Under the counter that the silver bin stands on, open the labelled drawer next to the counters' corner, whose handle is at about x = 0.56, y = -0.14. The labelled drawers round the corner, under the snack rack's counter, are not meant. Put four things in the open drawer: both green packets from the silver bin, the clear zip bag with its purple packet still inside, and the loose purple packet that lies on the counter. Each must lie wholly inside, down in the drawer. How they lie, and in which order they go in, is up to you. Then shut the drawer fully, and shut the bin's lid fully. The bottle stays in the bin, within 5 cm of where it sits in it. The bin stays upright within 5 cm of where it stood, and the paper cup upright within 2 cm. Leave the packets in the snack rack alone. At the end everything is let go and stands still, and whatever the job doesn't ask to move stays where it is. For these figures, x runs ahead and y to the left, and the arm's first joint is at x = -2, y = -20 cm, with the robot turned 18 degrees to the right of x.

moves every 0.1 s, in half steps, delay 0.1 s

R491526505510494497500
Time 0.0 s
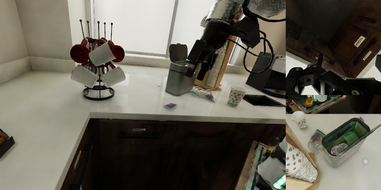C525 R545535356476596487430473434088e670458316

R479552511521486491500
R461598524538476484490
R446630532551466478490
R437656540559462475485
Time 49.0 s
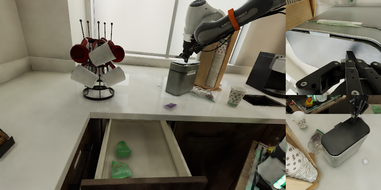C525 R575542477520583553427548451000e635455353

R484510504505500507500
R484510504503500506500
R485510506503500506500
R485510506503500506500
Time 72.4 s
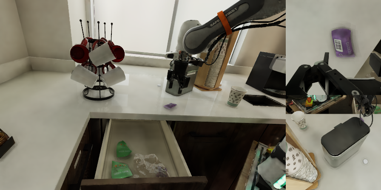C525 R553576425499600500554501416072e630456352

R489602494500458498500
R488610498498466498500
R488608502498474498500
R489596506498484500500
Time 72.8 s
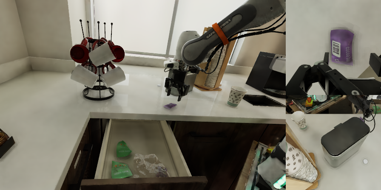C525 R552589423499600500567500426072e625458356

R489582508498490500500
R489558508498494500500
R491538507
R491524507498496502484
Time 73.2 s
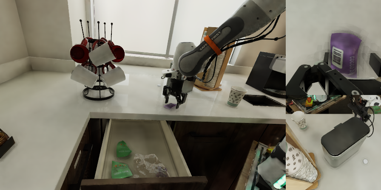C525 R552599423500600500570500428072e620461359

R491518507498496502484
R491514507498498502480
R491514505498498500491
R493514505498498500486
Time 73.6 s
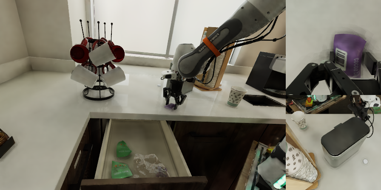C525 R552599424499600500570500428050e620461360

R493514505498498500493
R493516505498498500460
R493516505498498500460
R493516505498498500460
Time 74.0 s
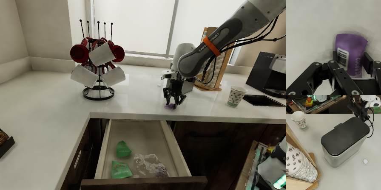C525 R552599424499600500570500428047e620461360

R493516505500498500460
R493516505
R493516505
R493516505
R493516505
R493516505
R493516505
R493488505
R490460503500500500490
R480428489500518500490
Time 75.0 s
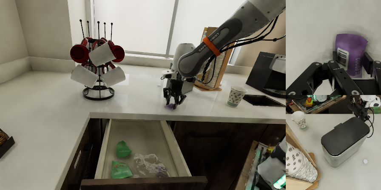C525 R552599424499600500570501429047e621460359

R474396474498536498490
R466394450498558498490
R462404433497572496490
R460432423499582496490
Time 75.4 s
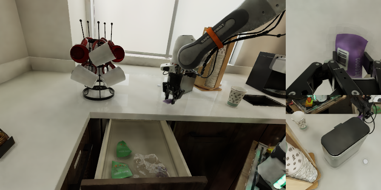C525 R546587420497600500553501415047e624458355

R462456421499586494490
R466474424499588494490
R471482426499588492490
R473488429499588492490
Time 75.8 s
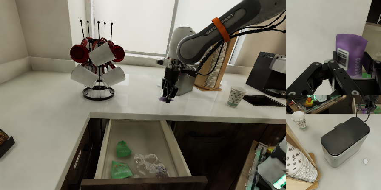C525 R537583409496600499512500401047e625457351

R475492429501588492490
R477502429501588492490
R479514428501588492490
R481534428503588491490
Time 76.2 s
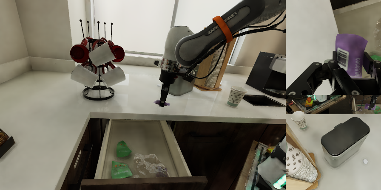C525 R531583397496600498469497405047e624457349

R481552430503588493490
R482588434505586493490
R482618436505584495490
R488640449505570495490
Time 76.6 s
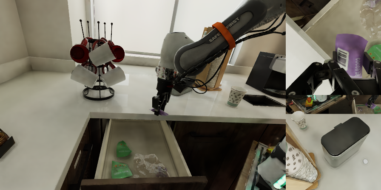C525 R528593386498600499431497427047e618459349

R490652461503558495490
R493652479503542495490
R493650493503530495490
R493644507504518497490
